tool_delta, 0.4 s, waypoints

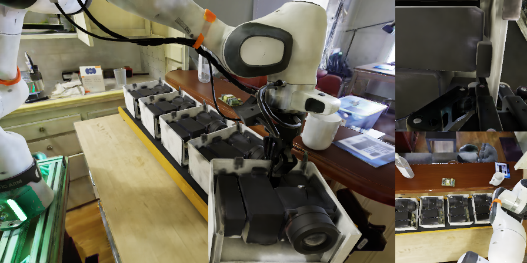R 182 324 372, -2 99 -16, -1 16 99, 8. Camera 496, 2 49 87, 100 -3 0

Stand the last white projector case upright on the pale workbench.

R553448513500509565492
